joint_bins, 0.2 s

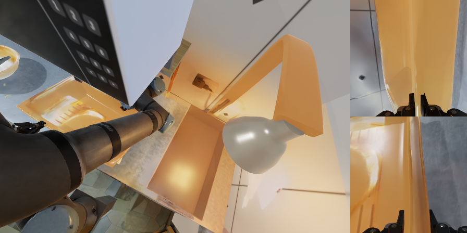R joints 75 -76 110 -109 -61 -104, 518 -174 107, -9 52 -85, 99 -6 -14, 33. L joints -156 -115 -155 36 153 43, 230 46 122, 92 12 -37, -38 3 -92, 11. Camera 176 -459 772, 56 -1 -83, 39 -88 27

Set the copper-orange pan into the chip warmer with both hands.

127 128 128 128 129 130 1 132 127 127 139 124 139 1
